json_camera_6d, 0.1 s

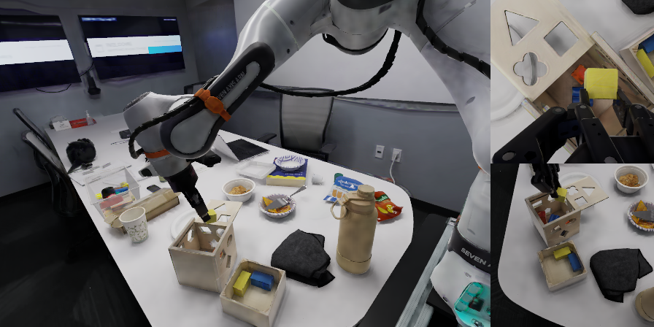R -117 143 670, 32 80 51, 48 32 -82, 30. Camera 603, -10 -90 -42
{"arm": {"position": [-0.117, 0.143, 0.670], "rotation": [0.815, -0.508, 0.279, 0.480, 0.324, -0.815], "gripper": 0.030}}

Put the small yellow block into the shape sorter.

{"arm": {"position": [-0.116, 0.146, 0.670], "rotation": [0.818, -0.503, 0.279, 0.478, 0.325, -0.816], "gripper": 0.000}}
